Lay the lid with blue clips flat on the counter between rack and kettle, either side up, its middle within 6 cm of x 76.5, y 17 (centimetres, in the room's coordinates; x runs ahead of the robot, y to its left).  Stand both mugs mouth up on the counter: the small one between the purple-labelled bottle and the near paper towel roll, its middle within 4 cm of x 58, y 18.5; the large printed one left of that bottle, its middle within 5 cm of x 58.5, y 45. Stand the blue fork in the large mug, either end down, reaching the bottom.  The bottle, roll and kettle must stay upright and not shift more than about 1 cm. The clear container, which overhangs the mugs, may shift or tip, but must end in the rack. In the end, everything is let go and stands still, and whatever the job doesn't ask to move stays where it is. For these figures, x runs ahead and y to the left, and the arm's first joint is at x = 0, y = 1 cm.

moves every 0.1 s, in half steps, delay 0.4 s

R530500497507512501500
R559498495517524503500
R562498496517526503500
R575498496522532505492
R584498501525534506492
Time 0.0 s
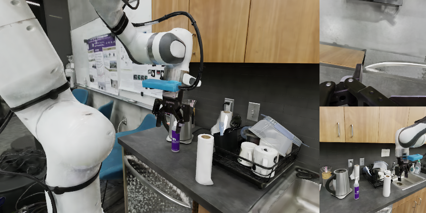C514 R506564406486598486426499567088e441453332

R571496505522526505493
R580496503522528505500
R588494506524532504500
R574494508521526503500
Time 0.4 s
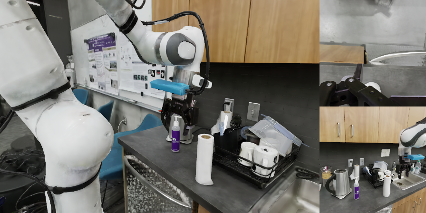C514 R514564404484599496435493576083e442453332

R583494504524528504492
R589494503524532504492
R577496504521526503493
R584496501521528503500
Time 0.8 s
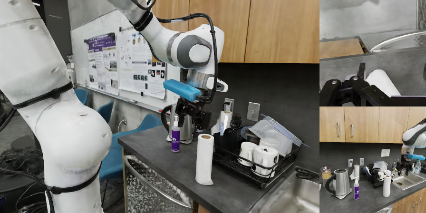C514 R526564403482598511450482585080e446452333

R591496502524530504500
R579496503521526503500
R589496501521528503492
R597496500523532503492
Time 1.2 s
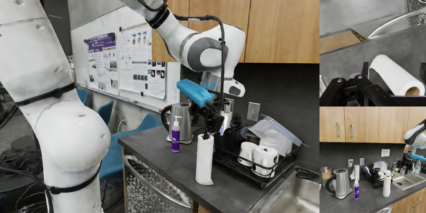C514 R535563402483596522462473588072e450452334

R582496502519526502493
R590496498521528503500
R597496500523532503500
R581496500521526502500
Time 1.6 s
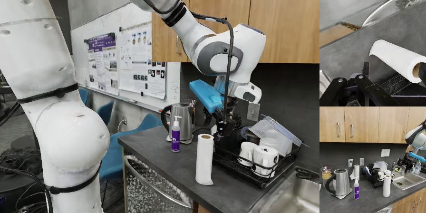C514 R545563402485593535476463590067e455452336

R590498498521528502492
R596496502523532503492
R604496505528538503490
R608498505530542504500
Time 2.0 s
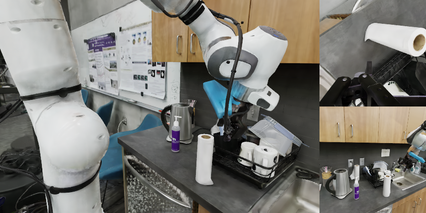C514 R555562402489588547491453588063e460452339

R607500508530542504500
R603502512529542506500
R598502517529542506500
R593500521529542506500
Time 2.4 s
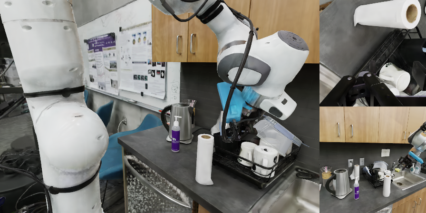C514 R567562402496581559507442581053e466453342

R590500523529542506500
R586500524529542506500
R585500522529542506494
R585500522529544506494
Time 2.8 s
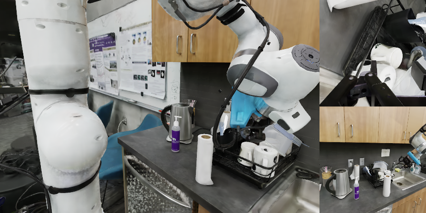C514 R580562404509569572528429565052e473455346

R585502522528544505494
R583502523528544505500
R582502526529544506500
R582502526529544506500
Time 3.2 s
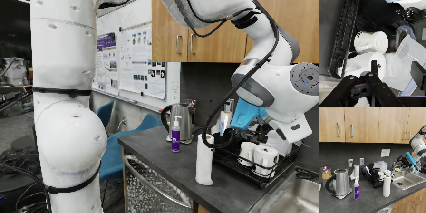C514 R589562408520559578542423547048e478457350

R579502523528540507500
R573502519524536504500
R564502515520532504500
R550502508512522503500
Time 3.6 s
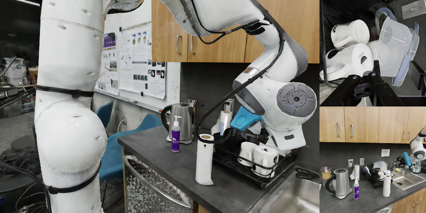C514 R598562412536547581553419524045e483459353

R542500505510518502495
R539498504507518501495
R539496504508518503500
R538498507507518501500
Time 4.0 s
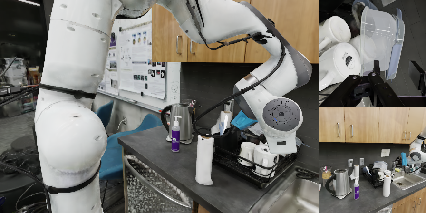C514 R606562415548538579559419503045e486462357

R536500507507516501500
R536502507508516503500
R531502505505514502500
R525502502503510501500
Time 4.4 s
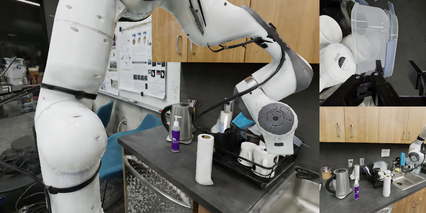C514 R610562416553534577560420494040e488463358

R520500500500508500500
R517498499500506500500
R517498499
R517498499
